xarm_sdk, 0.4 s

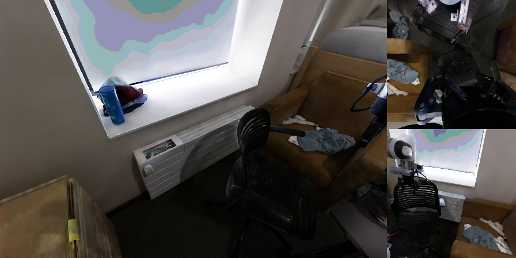R 305 180 169, -15 -4 -99, -38 92 2, 88. Camera 25 890 570, 74 -15 -66, -18 -98 2
arm.set_servo_cartesian([305.3, 180.1, 169.4, 178.7, -8.6, -157.2])
arm.set_gripper_position(850)

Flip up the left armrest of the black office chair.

arm.set_servo_cartesian([287.4, 230.3, 137.5, 178.4, -5.8, -154.0])
